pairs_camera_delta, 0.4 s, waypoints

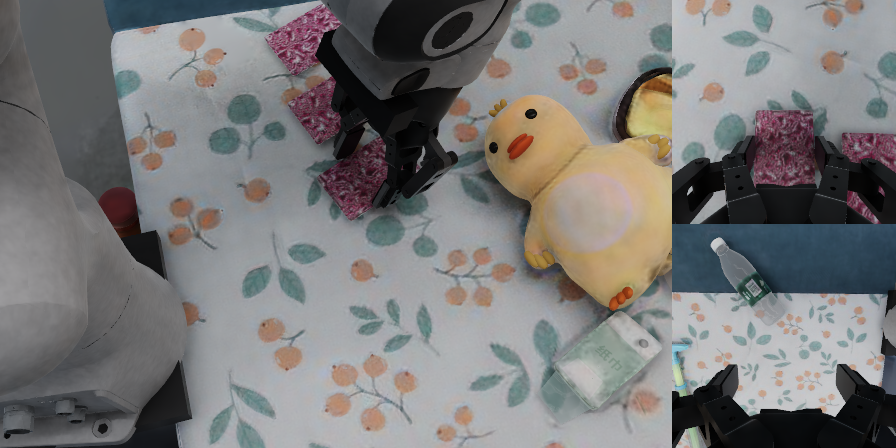R 233 363 335, 2 39 92, -98 21 -7, 85. L 28 -51 834, -30 57 76, -58 -75 33, 52. Camera 769, -1 -39 -92

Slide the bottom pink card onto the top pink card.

L: position x=-33 y=-94 z=+29 rotation rx=+0.2 ry=-0.1 rz=+0.0 grip=-12
